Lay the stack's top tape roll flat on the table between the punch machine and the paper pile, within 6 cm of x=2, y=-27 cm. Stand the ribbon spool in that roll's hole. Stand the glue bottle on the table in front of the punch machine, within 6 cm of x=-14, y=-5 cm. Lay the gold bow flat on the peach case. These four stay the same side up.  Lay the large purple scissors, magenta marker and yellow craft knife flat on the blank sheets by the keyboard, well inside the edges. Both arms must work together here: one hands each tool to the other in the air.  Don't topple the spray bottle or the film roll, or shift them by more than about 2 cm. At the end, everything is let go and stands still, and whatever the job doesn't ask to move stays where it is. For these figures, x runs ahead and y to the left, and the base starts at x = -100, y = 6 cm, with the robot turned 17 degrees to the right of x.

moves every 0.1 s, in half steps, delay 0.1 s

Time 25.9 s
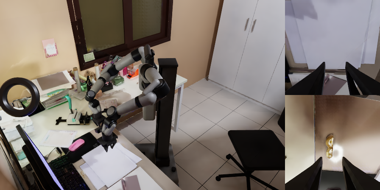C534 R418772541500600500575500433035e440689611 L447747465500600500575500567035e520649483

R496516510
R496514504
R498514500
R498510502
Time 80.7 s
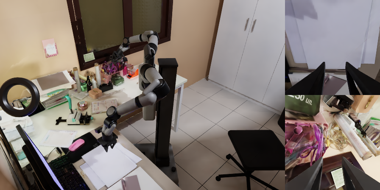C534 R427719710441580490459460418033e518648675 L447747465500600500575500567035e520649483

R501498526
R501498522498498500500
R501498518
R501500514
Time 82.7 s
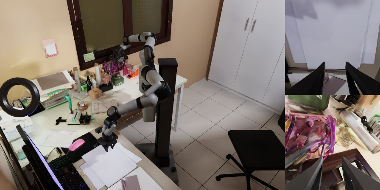C534 R428718718442581490458460419033e514651676 L448747465500600501574499567035e522652484

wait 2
R492514498
R484524495
R474534493
R472536491
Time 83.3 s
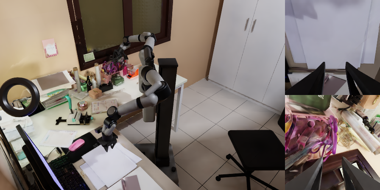C534 R427720719442581490458460418033e513652676 L448746465500600501574499567035e522652484

R472534491496500500500
R480528495
R486524499
R488516500
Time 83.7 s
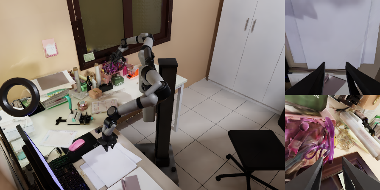C534 R423724717442580488460459419033e509653677 L448746465500600501574499567035e522652484

R492518502
R490516502
R490518500
R490518502
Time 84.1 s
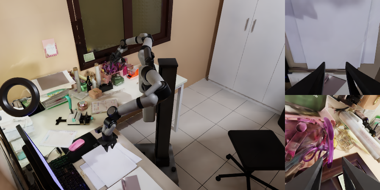C534 R421726716441580488460458419033e507654678 L448746465500600501574499567035e522652484

R490520502
R492514502
R496510502
R498508504
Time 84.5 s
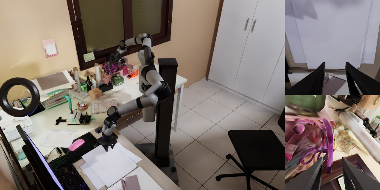C534 R420728716442580488460458419033e506655678 L448746465500600501574499567035e522652484

R498506504
R498506504
R498506504
R498506502
R498504500
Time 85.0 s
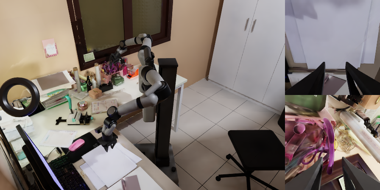C534 R420728716442580488459458419033e506655678 L448746465500600501574499567035e522652484

R500504502
hold
hold
hold
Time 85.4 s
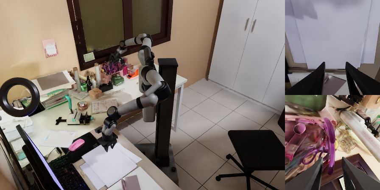C534 R420729717442580489459458419033e505655678 L448746465500600501574499567035e522652484

hold
R500502498500500500493
R500502500500500500493
R500502498500500500486
R500502498500500500486
R500500500500500500487
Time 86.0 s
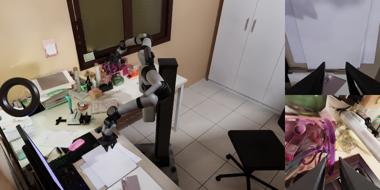C534 R420729717442580488459458419018e505655678 L448746465500600501574499567035e522652484

R500502502500500500491
R500502500500500500493
R500502498500500500494
R500500498500500502495
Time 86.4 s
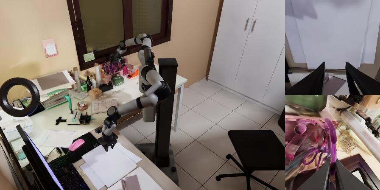C534 R420729717442580489459459419007e506655678 L448746465500600501574499567035e522652484

R500500500500500502495
R500488496
R502474492
R505456484
R507444484
R507426482
R509416478
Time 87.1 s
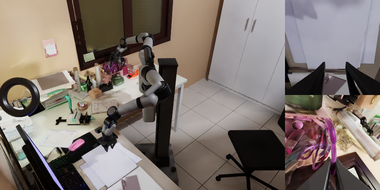C534 R421722714442581488458459419007e510653677 L448746465500600501574499567035e522652484

R509404476
R511406478
R509422482
R509438484
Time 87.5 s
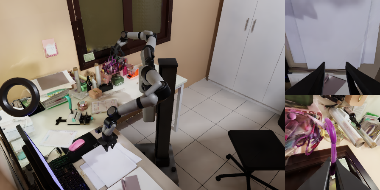C534 R422705710442581489458459419007e516650675 L448746465500600501574499567035e522652484

R506468490
R504486496
R504498498
R504498498
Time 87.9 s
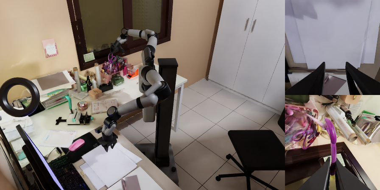C534 R423700708441580489459458419007e518649675 L448746465500600501574499567035e522652484

R504498498
hold
hold
hold
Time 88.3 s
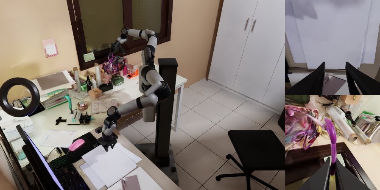C534 R423699708442580489459459419007e518649675 L448746465500600501574499567035e522652484

hold
hold
R513500480496498500493 L497494516506504502509
R524498461492494500493 L495488532512510502509
R532496445490490500493 L490480548518516505505
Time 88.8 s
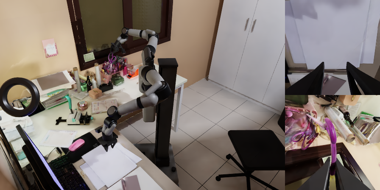C534 R424698705441580486460457419007e520649674 L448746467500600502575498566040e523652484

R536502439488490498493 L488478556520518505500
R535500433486490497493 L488476560522518505500
R524502461492494500493 L491484538514512503500
R514504458492494500493 L487484538512512504500
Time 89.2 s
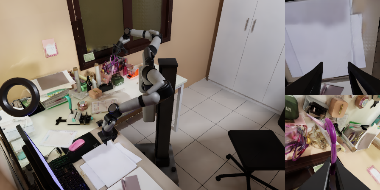C534 R430697693443579476466451420007e527649672 L447742476500599515582492556043e525651485

R510506442490492500493 L486482552518514505500
R511508422488490500493 L483478565522518505500
R510508454492494498493 L486484540514512505500
R500508460492494498493 L484486545514512505500
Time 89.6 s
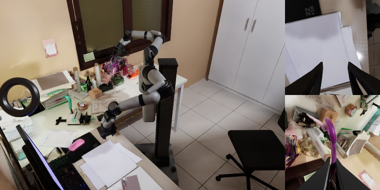C534 R432697681445577468470446421007e531650671 L445739485499597525587488548043e525651485

R490512446492492498493 L482484561518516503500
R485516425490490500493 L477480573522520505500
R488514451492494500493 L482486551514514505500
R484512457492496500493 L484490551514512503500
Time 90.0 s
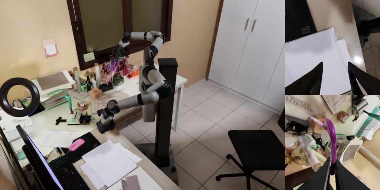C534 R431698672448576461474442423007e531650671 L443736494500594534591485540043e525651485

R476514445492494500493 L479488565516514503500
R471518429490492500493 L475486581520520505500
R480518449494494498493 L482490559516514505500
R480518453494494498493 L482492555514512503500
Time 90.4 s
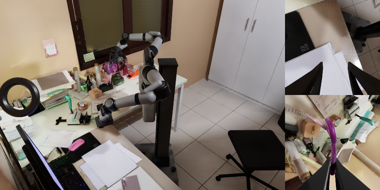C534 R428698660449573454478437425007e529650672 L439734506502590544594484529043e521652484

R476518445492494500493 L479492567516514503500
R473522427488490498493 L473492583520518505500
R480520449492494498493 L480496559514514505500
R478518451494494498493 L482498555512512502500
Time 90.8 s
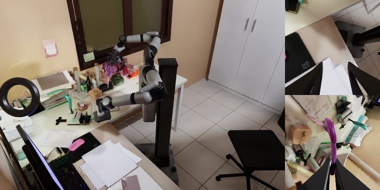C534 R424700650452570448481434428007e525650673 L436732518505585552597483519043e516653482

R476520441492494498493 L475496567516512503500
R475522427490492498493 L471494581520514505500
R482520447492494498493 L480500557514510505500
R482518451492494498493 L480500555512510504500
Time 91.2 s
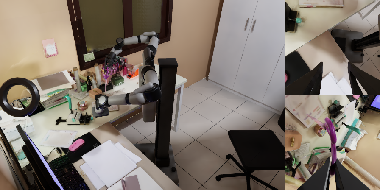C534 R420701640454568443484430430007e521650674 L432730529508581558598483510043e510654481

R476518441490494500493 L475496565516512505500
R475522425490490498493 L471494581520514505500
R482518445492492498493 L478500555514510503500
R485514461494496498493 L478500553514508503500
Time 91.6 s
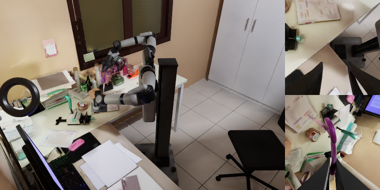C534 R416704628458565437487427433007e514650675 L429729542513575565599484499043e501657481

R487512467494498500493 L475496565516510503500
R485514463494496500493 L471494577518514505500
R491512470494496498493 L480498557514510503500
R495510484 L478498555514508503500
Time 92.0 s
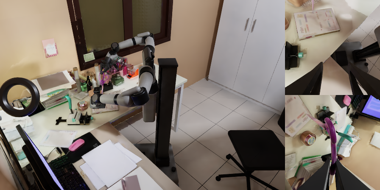C534 R414705622460564434488425434007e510651676 L425728553518570570598486489043e493660481

R496508496 L475498565518510503500
R496508498 L471494579520514505500
R496508498 L482498559516510503500
R496508498 L480496555514508503500
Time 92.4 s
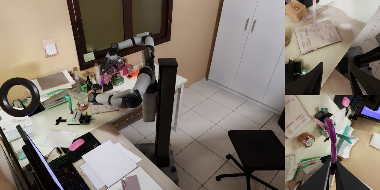C534 R414705621460563434488425435007e508651676 L422727565523563574597489480043e483665483

R496506500 L474494563516508503500
L471494579520512503500
L484496561516510501500e455546514
L484498557516510501500
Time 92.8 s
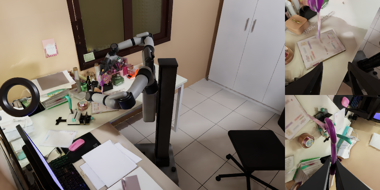C534 R413705621461563433488424436007e508651676 L418726576527557578596493472043e474671486

L480500555514510501500
L486502559514512501500
L490498552514510503500
L489498536510506502500
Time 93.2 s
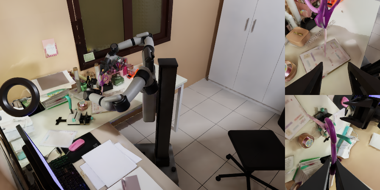C534 R413705621460563433488424436007e508651676 L415725586531550580594496466043e467677489

L489502528508506500500
L491500524508506500500
L493500522506504500500
L495500518506502500500
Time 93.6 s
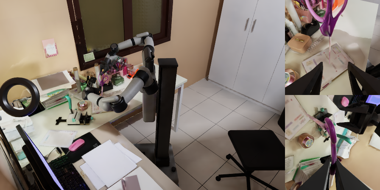C534 R413705621460563433488424436007e508651676 L413725591534547581593498463043e463681492

L493500516506502502500
L491500514
L491500514504502500500
L493500514504502500500
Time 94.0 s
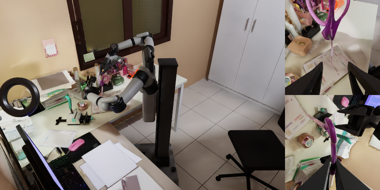C534 R413705621460563433488424436007e508651676 L412724594535546582592499461043e461682494

L496502510
L498504504
L496502502
L496502500
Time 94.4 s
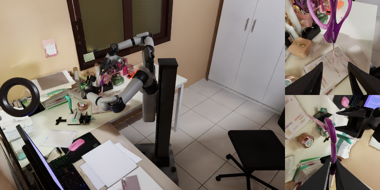C534 R413705620460563433488424436007e508651676 L412724596536545582592499460043e460683495

L496502500
hold
hold
hold
hold
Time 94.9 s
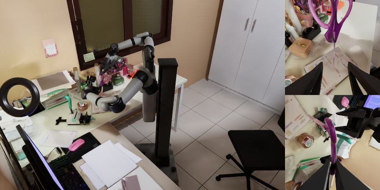C534 R413705620460563433489424436007e508651676 L412724596536545582592500460043e460683495

hold
L507514516502500500495
L513524535502502500495
L516528545500500500494
L516528543500500500494
L513524533500498500494
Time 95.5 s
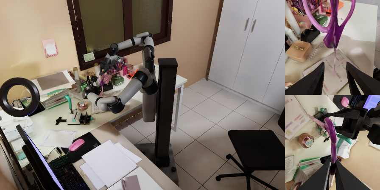C534 R413705621460563433488424436007e508651676 L414727601537544582591501459036e458686497

L511520526500498500494
L507518518
L507514516
L507514516
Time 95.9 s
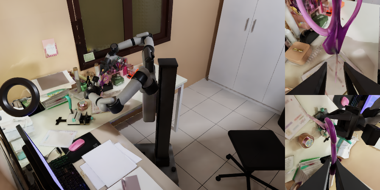C534 R413705621460563433488424436007e508651676 L415729606536544582591502459029e457688499

L509514514
L507514514
L508512512
L508514512
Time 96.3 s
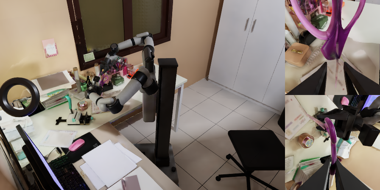C534 R413705621460563433488424436007e508651676 L416731608536544582591502459029e456689500

L506512510
L504510506498498498495
L502508504498498498495
L502508502498498498494
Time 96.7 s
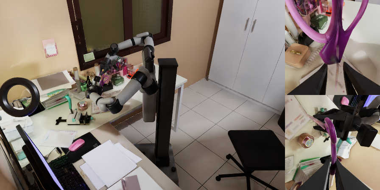C534 R413705621460563433488424436007e508651676 L417731609536544582591501459027e456689500

L502508502498498500494
L502508500498498500494
L500504500498498500494
L500502500500500500494
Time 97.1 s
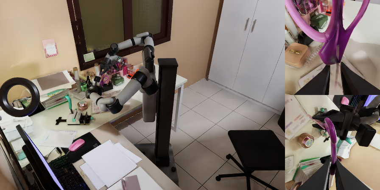C534 R413705621460563433488424436007e508651676 L417732610536544582591501459017e456689501

L500502500500500500494
L500502500500500500495
L500500500500500500495
L500502500500500500495
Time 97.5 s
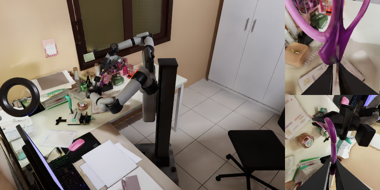C534 R413705621460563433488424436007e508651676 L417732610536544582591500460007e456689501

L500502500500500500495
L500502500500500500495
L500502500500500500495
L500502500500500500507
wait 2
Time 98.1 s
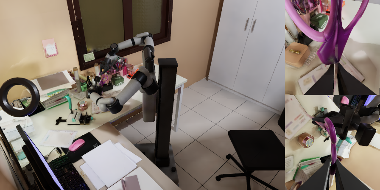C534 R413705621460563433488424436007e508651676 L417732610536544582591500460005e456689501

hold
R502502498500500500519
R502502498500500500519
R500502500500500500517
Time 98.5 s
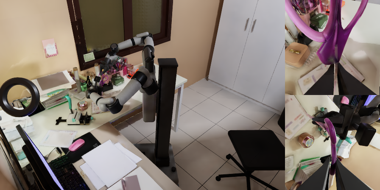C534 R413705621460563433488424436015e508651676 L417732610536544582591500460005e456689501

hold
hold
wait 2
R509488516 L491514486
R519474531 L483528469
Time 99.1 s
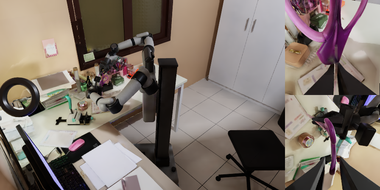C534 R414706621461563433488424436025e509651676 L417732609536544582591500460005e456689500

R528470553504506500500 L492528452492492498500
R527470569510512500500 L502522438484486495500
R529476569512514500500 L508512438482486497500
R527492569514518499500 L508498436482482499500
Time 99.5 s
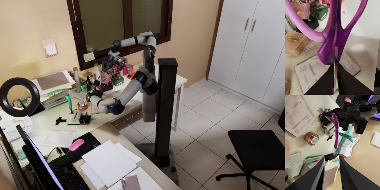C534 R419702628460565435486426434025e515650675 L417738602533548581593497464005e459689497

R527508569518524497500 L511496430478478497500
R524512555516520497500 L510498438480482497500
R524516549516520497500 L508498438480482497500
R524516559520522497500 L515496433478480497500
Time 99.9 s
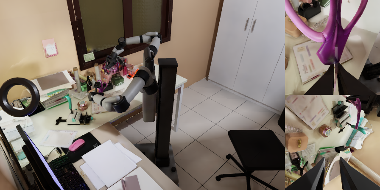C534 R424702642453573450475435428025e526650673 L419738588524559577597490478005e467678490

R522514553516520497500 L514496443482484497500
R522512555516520499500 L508496438480482499500
R526518561520522497500 L513498432476478497500
R524516555518520497500 L516496443482482497500
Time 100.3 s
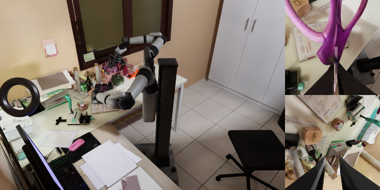C534 R428705652450579465464444426025e534651670 L422738577516569570599486491005e475670486

R522514555518520499500 L508496438482482499500
R526518557520522497500 L515500433478480495500
R524516557518520497500 L514500439480482497500
R522514553516518497500 L510498436482482499500
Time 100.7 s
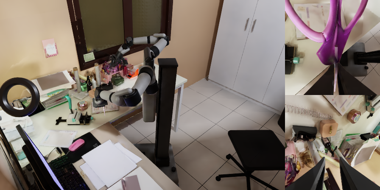C534 R432708661448583480454453425025e540652668 L425738566511577563598483504005e483664484

R524516553518520497500 L517504433482482497500
R526518555518522497500 L517504427480482497500
R526514555518520497500 L515504427480482497500
R524514553518520497500 L515506427480484499500
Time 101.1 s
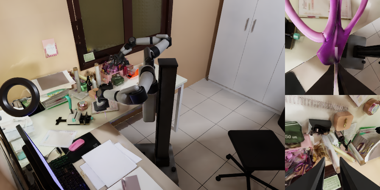C534 R437711673449586498442464427025e545653665 L429739551505585552596482520005e493658482

R524514553518520497500 L513510422480484499500
R517512537512514498500 L508506444488488500500
R517510537512514498500 L510508446488488500500
R520512543514516497500 L514512437486488497500
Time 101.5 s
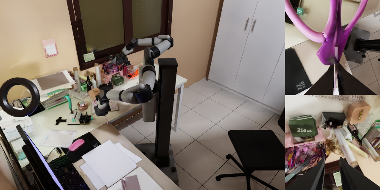C534 R441713681451586512434472431025e548654663 L431740539502590543594484531005e500656482

R526514553518518497500 L517516423482486497500
R519512539512514498500 L510508444488490500500
R517516539512514496500 L512510446490490498500
R516518551516518497500 L512514436488490498500
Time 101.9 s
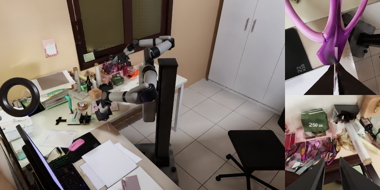C534 R444715689454585525427479435025e550655661 L433743527499594534591486540005e505655482

R520522559516520497500 L519520423486488495500
R516518541510514496500 L512512442490490498500
R510522546512514496500 L514512445490490498500
R506528562514516497500 L514516437488490498500
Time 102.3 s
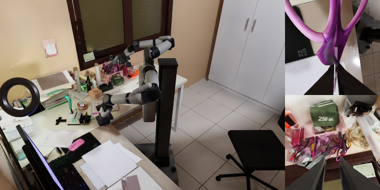C534 R446718696457583535421484440025e550655661 L436746517498596528588488546005e509654482

R509536572516518495500 L517522419486486495500
R502526548512512494500 L514516441492490496500
R496528544510510496500 L516516447492492496500
R490532556510512496500 L518520439490490496500
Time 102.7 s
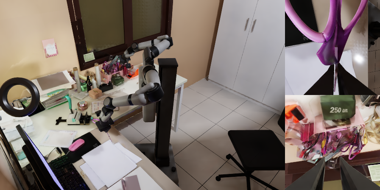C534 R447723708463580547415491449025e546653664 L437748504497598519585492553005e513654482

R489540566510512494500 L521524423488488496500
R488530544508506496500 L518520445492490496500
R491522530506504498500 L516518449492492498500
R493520528506506500500 L514520441490492498500
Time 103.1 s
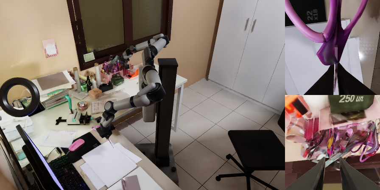C534 R445728718469578554411496454025e538652668 L440751492498599512581495559005e515654482

R493520534506506498500 L519526423488488498500
R495518522 L514522445492490498500
R496508510 L514528451492492498500
R498502504 L514536445490494498500
